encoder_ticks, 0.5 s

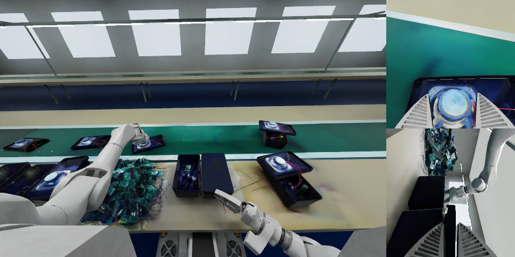R joints -105 -53 -22 -98 -78 17 -51, 162 -73 101, 58 81 5, -7 -1 100, 20. L joints 42 24 7 -70 -47 47 33, 597 440 60, 66 28 -70, 40 -92 0, 74. Base. Camera -116 28 654, 83 2 -56, 1 -100 -2
856,1447,1803,934,1162,2236,1469,20,2522,2325,2131,1247,1508,2586,2418,74,0,0,2048

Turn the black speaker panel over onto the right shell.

857,1449,1801,937,1162,2237,1469,0,2518,2325,2135,1259,1511,2578,2413,74,0,0,2048
